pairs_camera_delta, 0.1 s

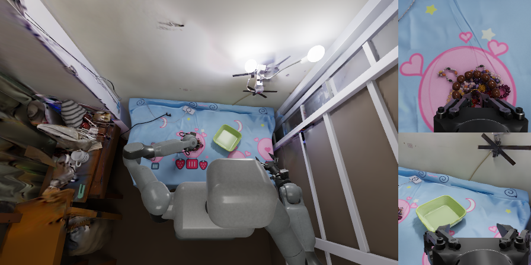R 406 147 1170, -19 -52 84, 97 -24 7, 89. L -38 91 1444, 7 7 99, 97 24 -9, 18. Camera 1412, 0 -37 -93

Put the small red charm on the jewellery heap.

L: position x=+3 y=-3 z=-1 rotation rx=+0.2 ry=+0.2 rz=+0.0 grip=-4
